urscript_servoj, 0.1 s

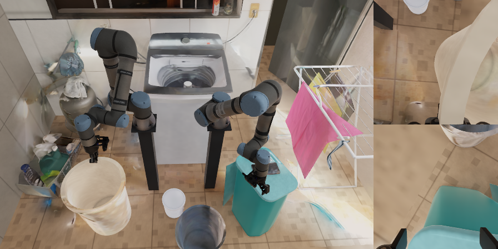R joints -226 -135 -133 5 88 101, -425 -464 664, -12 -7 -99, 84 53 -14, 87. L joints 73 -92 -135 -39 92 -113, -353 485 890, -10 -1 -100, -99 -10 10, 7. Camera -1206 22 2107, 68 -3 -73, -3 -100 1
servoj([-3.9455, -2.3505, -2.3158, 0.0954, 1.5380, 1.7708]) # right
rq_move(1) # right
servoj([1.2781, -1.5997, -2.3479, -0.6781, 1.6060, -1.9686]) # left
rq_move(234) # left

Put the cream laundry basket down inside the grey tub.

rq_move(0) # right
servoj([1.5304, -1.7344, -2.2946, -0.5975, 1.6081, -1.9893]) # left
rq_move(255) # left
